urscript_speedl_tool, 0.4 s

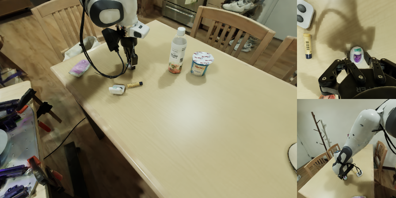R -84 502 623, 0 100 1, -41 -1 91, 46. Camera 516, 0 78 63, 100 0 0

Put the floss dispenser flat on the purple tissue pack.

speedl(in_tool([0.001, 0.000, 0.000, 0.01, -0.01, 0.00]), a=5)
rq_move(192)
